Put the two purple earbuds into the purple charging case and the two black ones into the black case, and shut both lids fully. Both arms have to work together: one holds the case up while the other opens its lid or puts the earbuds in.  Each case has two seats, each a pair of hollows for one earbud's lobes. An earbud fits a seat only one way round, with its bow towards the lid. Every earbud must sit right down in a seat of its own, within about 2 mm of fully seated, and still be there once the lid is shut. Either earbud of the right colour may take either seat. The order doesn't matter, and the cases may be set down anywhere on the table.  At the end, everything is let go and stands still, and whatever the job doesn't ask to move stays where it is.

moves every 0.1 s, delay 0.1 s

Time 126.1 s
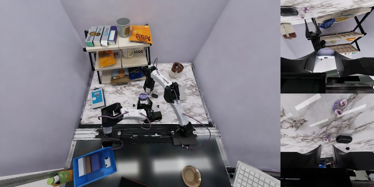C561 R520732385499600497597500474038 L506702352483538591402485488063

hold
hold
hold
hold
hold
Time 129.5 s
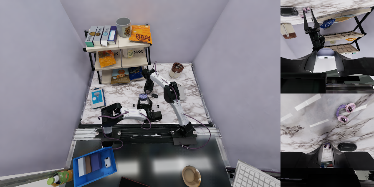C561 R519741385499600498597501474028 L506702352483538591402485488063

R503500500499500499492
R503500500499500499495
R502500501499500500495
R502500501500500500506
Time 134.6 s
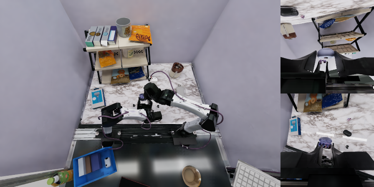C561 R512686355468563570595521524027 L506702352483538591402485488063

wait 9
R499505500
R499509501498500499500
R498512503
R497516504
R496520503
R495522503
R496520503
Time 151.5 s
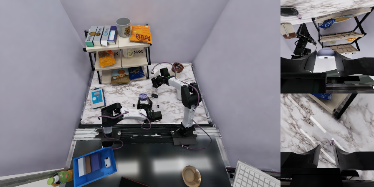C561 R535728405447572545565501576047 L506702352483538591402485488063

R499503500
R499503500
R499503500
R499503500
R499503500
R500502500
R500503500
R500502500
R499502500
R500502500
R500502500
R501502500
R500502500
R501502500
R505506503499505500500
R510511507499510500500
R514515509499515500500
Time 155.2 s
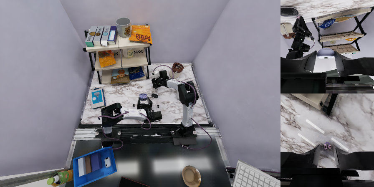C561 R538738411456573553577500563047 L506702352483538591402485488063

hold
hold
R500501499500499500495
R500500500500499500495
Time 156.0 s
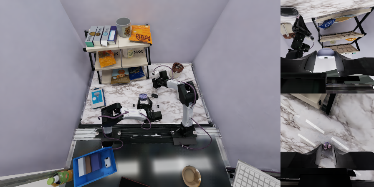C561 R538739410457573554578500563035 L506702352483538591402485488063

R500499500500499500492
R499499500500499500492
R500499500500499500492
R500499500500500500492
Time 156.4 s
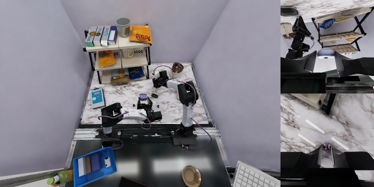C561 R538739410457573554578500563028 L506702352483538591402485488063

R499499500500499500495
R500499500500500500495
R500499500500500500506
hold
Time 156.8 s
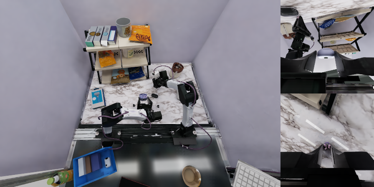C561 R538739410457573553578500563028 L506702352483538591402485488063

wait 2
R500492499
R501484499
R509480490
R516477481500502500500
R525476471501503501500
R531477466502504501500
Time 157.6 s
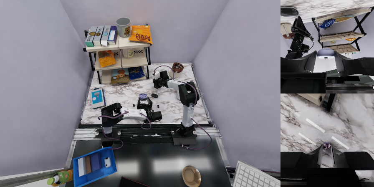C561 R541737405458574552578501562028 L506702352483538591402485488063

R527480473503504501500
R526484474504504501500
R525487474504503501500
R525489474504503501500
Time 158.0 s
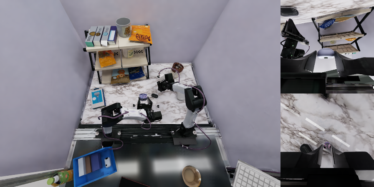C561 R550735395460575552581502559028 L506702352483538591402485488063

R526487475505503501500
R526486477506503501500
R522489478506503501500
R520492481505502501500
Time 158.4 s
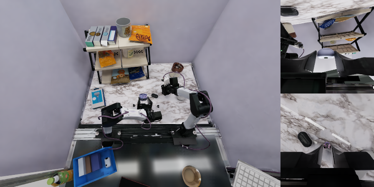C561 R559734385462575554583502555028 L506702352483538591402485488063

R516494485505502501500
R514496487505501501500
R510496491504501501500
R505498498505500501500
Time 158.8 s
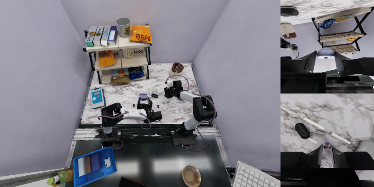C561 R563735379464575555584502554028 L506702352483538591402485488063

R501500503505500501500
R500503504504500501500
R500503503503500501500
R500505503
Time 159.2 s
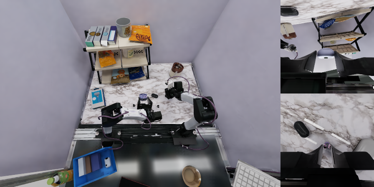C561 R564735379463574557584501554028 L506702352483538591402485488063

R500509502
R501513500
R501513500
R501509500
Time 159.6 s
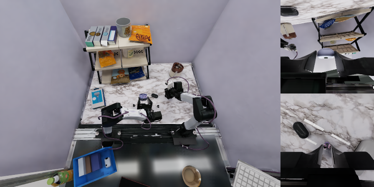C561 R563737380463573557584501554028 L506702352483538591402485488063

R501504502
R501502502
R501502501
R501503500
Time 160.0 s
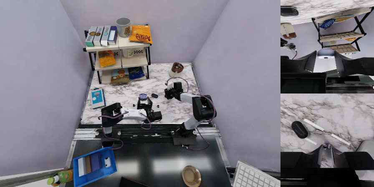C561 R563737380463573557584501554028 L506702352483538591402485488063

R501503500
R501503500
R500501500
hold
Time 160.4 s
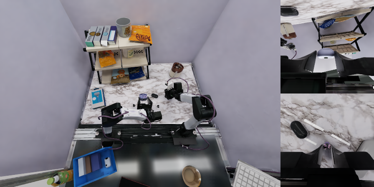C561 R564738380463573558584501554028 L506702352483538591402485488063

R500500500500500500519
R500500499500500500519
R500500499500500500516
hold
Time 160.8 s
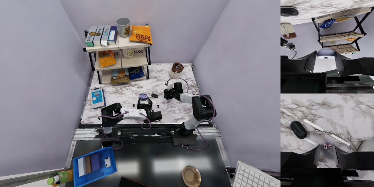C561 R564738380463572558584501554046 L506702352483538591402485488063

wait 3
R501487499
R502475497
R502471497497500497500
R501468500494500495500
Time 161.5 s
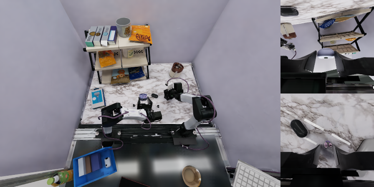C561 R564736378463574557584501554047 L506702352483538591402485488063

R500475504489500492500
R501488499483500489500
R501500493477500486500
R501510488473500483500
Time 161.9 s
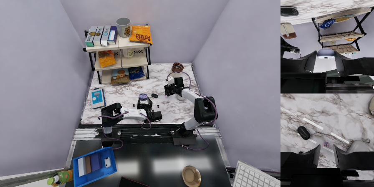C561 R564727384467579552585500553047 L506702352483538591402485488063

R502513485471500482500
R504511485471501481500
R505508485471501481500
R506506485472501481500
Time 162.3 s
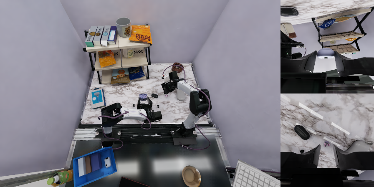C561 R562730385478592532584501554047 L506702352483538591402485488063

R506505483471501481500
R506504481471501481500
R506503480472502481500
R507502478472502481500
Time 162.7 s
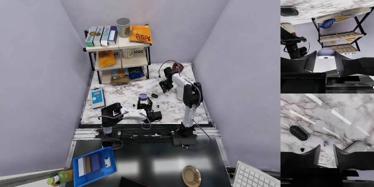C561 R561732387490599511583502555047 L506702352483538591402485488063

R507500477474502482500
R507497478477502484500
R508495477482502487500
R508493477487501490500
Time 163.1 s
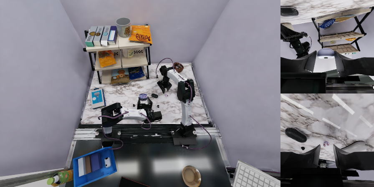C561 R561734387501600495584502554047 L506702352483538591402485488063

R507492480491501492500
R505493484493501493500
R503493487495501494500
R503493488495501495500
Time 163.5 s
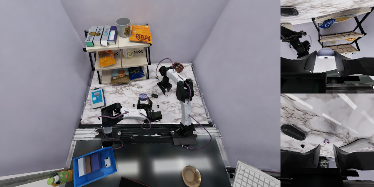C561 R562734385504599490584502554047 L506702352483538591402485488063

R502495490496501495500
R502496492496501497500
R502499494497500498500
R502501497
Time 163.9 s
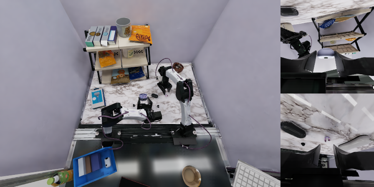C561 R563732382507599488585501553047 L506702352483538591402485488063

R501502498
hold
hold
hold
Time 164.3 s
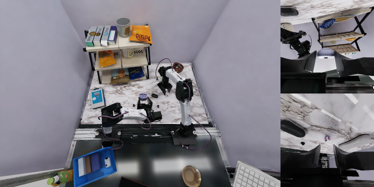C561 R563732382508599486585501553047 L506702352483538591402485488063

hold
R501508500501502500500
R501514498
R502515498501503500500
R502516499501503501500
R501513502502503501500
R500513502502503501500
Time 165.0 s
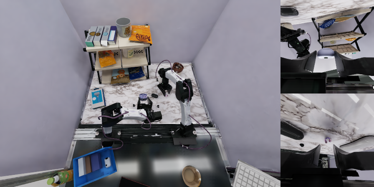C561 R563736380508599485585501553047 L506702352483538591402485488063

R500513501502503501500
R500511501502503501500
R500512501
R500511501
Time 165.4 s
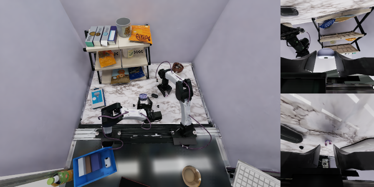C561 R563739380508599486586501551047 L506702352483538591402485488063

R500511501
R501509501
R500507501
R500506501
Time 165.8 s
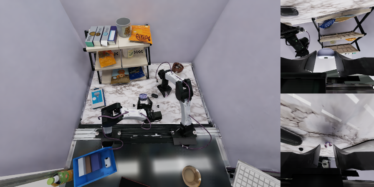C561 R563740380508599486586500551047 L506702352483538591402485488063

R501505500
R501505500
R501505500
R501504500
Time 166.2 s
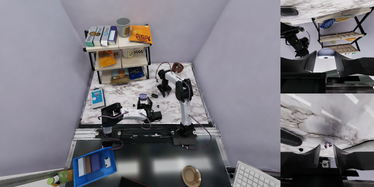C561 R563741380507599487586500551047 L506702352483538591402485488063

R501502500
hold
hold
hold
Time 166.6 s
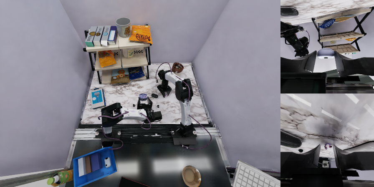C561 R563742380507599487586500550047 L506702352483538591402485488063

R501499500500500500495
R500499500500500500495
R500499500500499500492
R500499500500499500492
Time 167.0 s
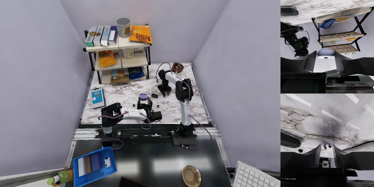C561 R564742380507599487587500550041 L506702352483538591402485488063

R500499500500499500492
R500499500500499500492
R500499500500499500492
R500499500500500500492
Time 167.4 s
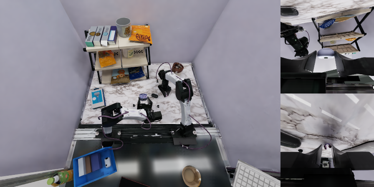C561 R564742380507599487587500550030 L506702352483538591402485488063

R500500500500500500492
R500499500500500500492
R500499500500500500495
R500499500500500500495
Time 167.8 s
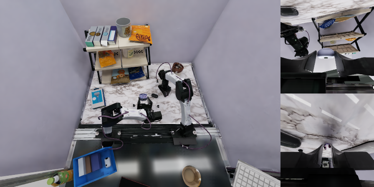C561 R564742380507599487587500550028 L506702352483538591402485488063

R500499500500500500506
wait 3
R499492500
R499484500
R493472497503502501500
R486461495507503502500
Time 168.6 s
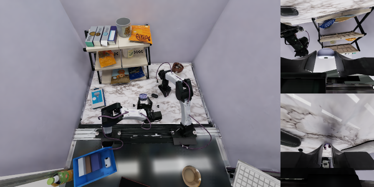C561 R564741380508599486587500550028 L506702352483538591402485488063

R475450490513506504500
R467440486518509505500
R460435482521510506500
R457438483522512507500
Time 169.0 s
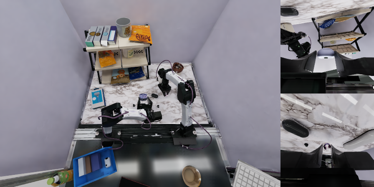C561 R557727376505600497589497545028 L506702352483538591402485488063

R458443484523514508500
R459447485523515507500
R460448485523516507500
R459446486524516507500
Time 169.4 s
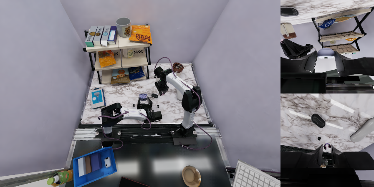C561 R546713370499599512593496538028 L506702352483538591402485488063

R460446486525517508500
R461445487526517508500
R461443488526518509500
R460441489527518510500
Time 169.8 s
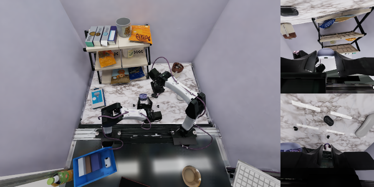C561 R534700362497595531596495527028 L506702352483538591402485488063

R459442489527518510500
R461445487527518510500
R462454488526518510500
R465464491524518509500
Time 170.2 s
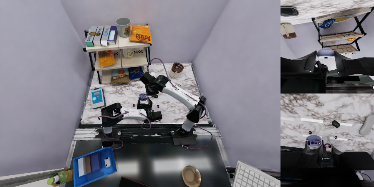C561 R518684355493584553599498516028 L506702352483538591402485488063

R474475497519516507500
R476487501517515506500
R478495503515513504500
R479498503514511504500
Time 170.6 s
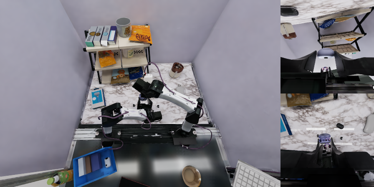C561 R510680351496576565600501505028 L506702352483538591402485488063

R483495503512508504500
R488497507509506504500
R492498510508505505500
R493500511507504504500
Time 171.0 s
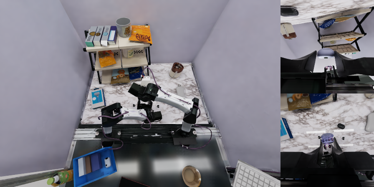C561 R507682350498574568600501502028 L506702352483538591402485488063

R493504510507503503500
R493503510506503503500
R493503510506503504500
R493502510506503504500
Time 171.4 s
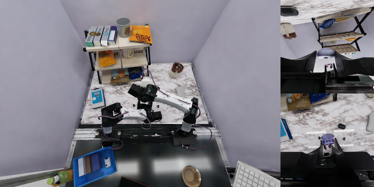C561 R506685351498573568600501501028 L506702352483538591402485488063

R493502509506502503500
R494498508506502503500
R495495508506502504500
R495494508506502503500
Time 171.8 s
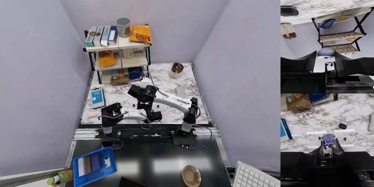C561 R505687351498573568600502501028 L506702352483538591402485488063

R496494508506502503500
R496493507506502503500
R497494507505502503500
R499495504504502502500
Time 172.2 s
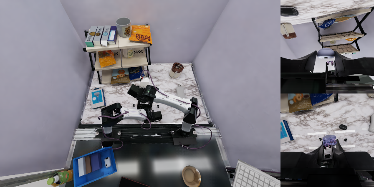C561 R504686352497571571600503500028 L506702352483538591402485488063

R500497502
R500497500
hold
hold
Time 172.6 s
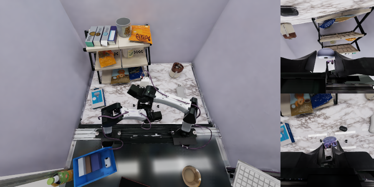C561 R504686354498569572600504499028 L506702352483538591402485488063

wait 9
R500503501
R500506503499499499500
R499510504
R497513505
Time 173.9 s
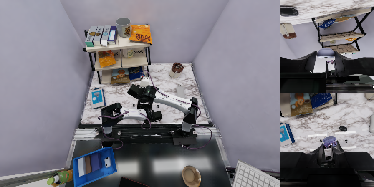C561 R504686353498569572600504498028 L506702352483538591402485488063

R496516506
R495516506
R495513506
R495511503
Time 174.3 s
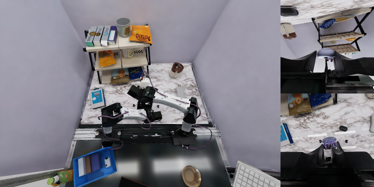C561 R505690354499569572600503498028 L506702352483538591402485488063

R495511502
R496513500
R496513498
R496510497
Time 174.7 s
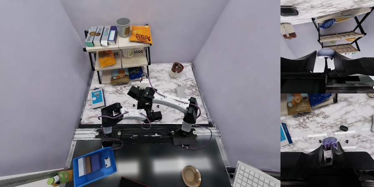C561 R504692354499569572600503498028 L506702352483538591402485488063

R495508497
R497507498
R498506498
R498505498
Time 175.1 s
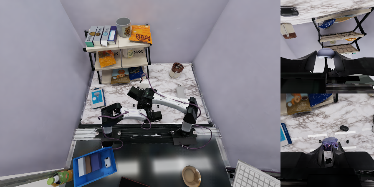C561 R504693354499569573600504498028 L506702352483538591402485488063

R498505497
R498504497
R498504498
R498503498
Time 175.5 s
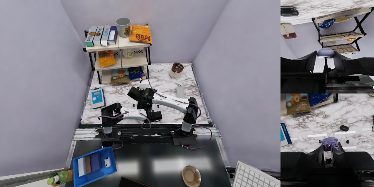C561 R504694354499569573600504498028 L506702352483538591402485488063

R498502498
R498501498
R498501498
R498501498
R498501498
R499501498
R499501499
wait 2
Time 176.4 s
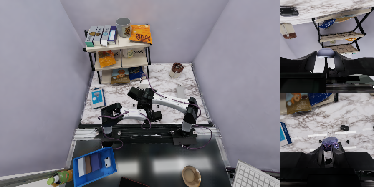C561 R504694354498569572600504498028 L506702352483538591402485488063

hold
R499500499
R498499499
R498499499
R497500499
R497500499
R497501499
R497501498
R497501498
R497501499
R497501498
R497501499
R497501499
R498501499
R498501499
R498501499
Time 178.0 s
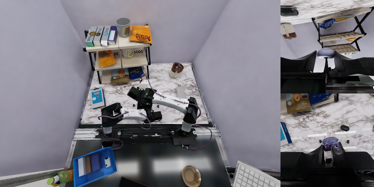C561 R504694354498569572600504499028 L506702352483538591402485488063

R498501499
R498501499
R498501499
hold
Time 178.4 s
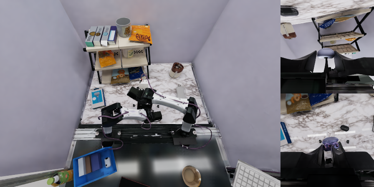C561 R503694354499569572600503499028 L506702352483538591402485488063

hold
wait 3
R499501499499500501514
hold
hold
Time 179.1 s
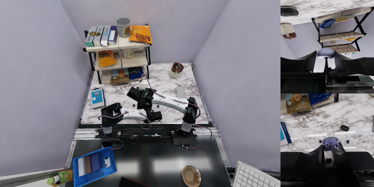C561 R502693353497569572600505500041 L506702352483538591402485488063

R504502503500501499492
R505503503500501498492
R505502503500501498492
R505502504
